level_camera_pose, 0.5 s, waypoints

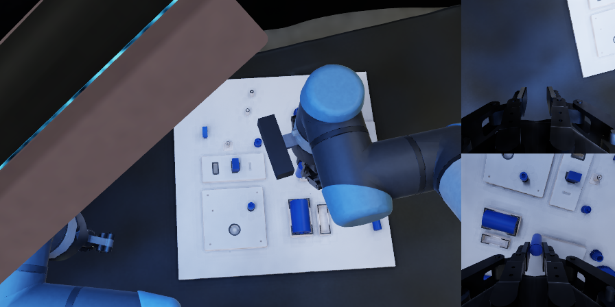R 127 950 310, 0 100 0, -30 0 95, 15. L -220 860 165, 2 100 10, 98 0 -19, 27. Camera 1058, 0 94 33, 100 0 0
R532737328500600500470500595015 L445715291502600510598500481027

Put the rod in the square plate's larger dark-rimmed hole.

R505739307500600500430500572000
